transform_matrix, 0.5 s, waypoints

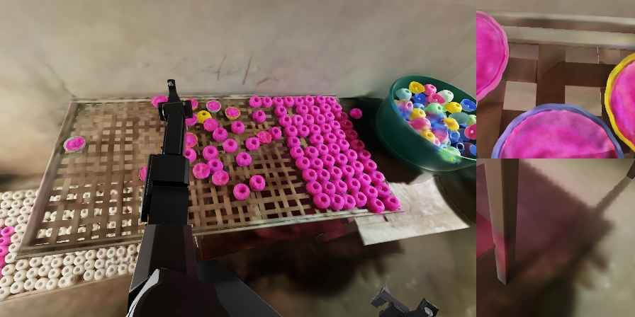R 515 -286 -17, 85 -12 -51, -4 -98 18, 99. L 577 708 29, 45 55 -70, 77 -64 0, 75. Base. Camera 196 217 681, 48 22 -85, 59 -79 13
right matrix: 0.525 -0.037 0.851 0.515 0.132 -0.983 -0.125 -0.286 0.841 0.178 -0.511 -0.017; gripper: 0.099
left matrix: 0.446 0.771 0.454 0.577 0.545 -0.637 0.545 0.708 0.709 0.004 -0.705 0.029; gripper: 0.075
base: 0.000 0.000 0.000

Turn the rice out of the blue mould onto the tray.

right matrix: 0.521 -0.039 0.853 0.515 0.130 -0.984 -0.124 -0.286 0.843 0.176 -0.508 -0.017
left matrix: 0.446 0.775 0.449 0.578 0.549 -0.633 0.546 0.710 0.707 0.003 -0.707 0.028; gripper: 0.068
